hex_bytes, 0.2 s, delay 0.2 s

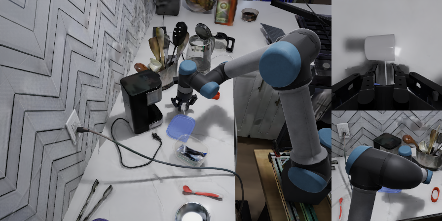R 82 951 961, -2 99 14, 98 0 19, 28. Camera 976, -1 71 70, 100 1 0

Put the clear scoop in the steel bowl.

7FB80680D800800800FFF
